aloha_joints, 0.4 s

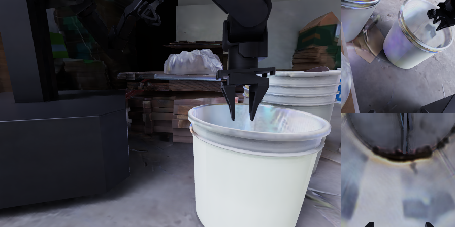R joints -63 57 88 -70 -52 43 58, 423 -425 262, 0 -13 -99, 91 -41 5, 33. L joints 36 -50 -19 134 95 26 -66, 351 145 573, 39 -76 -52, -64 -63 45, 28. Camera 191 -735 352, 24 94 -24, 97 -25 0
[0.622, -0.879, -0.331, 2.332, 1.649, 0.456, -1.150, 0.28, -1.095, 0.992, 1.535, -1.227, -0.901, 0.753, 1.018, 0.33]

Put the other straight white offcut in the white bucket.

[0.622, -0.879, -0.331, 2.332, 1.649, 0.456, -1.150, 0.30, -1.189, 1.166, 1.437, -1.400, -1.149, 0.797, 1.090, 0.35]
